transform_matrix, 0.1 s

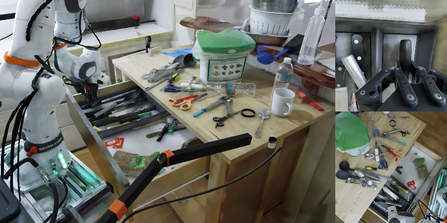R 381 319 -147, -6 19 -98, 25 95 17, 25. Camera -248 -829 594, 62 57 -54, 67 -74 0
matrix: -0.966 0.252 -0.057 0.381 0.238 0.953 0.187 0.319 0.102 0.167 -0.981 -0.147; gripper: 0.025

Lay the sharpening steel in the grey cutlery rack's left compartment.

matrix: -0.970 0.240 -0.031 0.383 0.231 0.958 0.168 0.314 0.070 0.156 -0.985 -0.164; gripper: 0.001
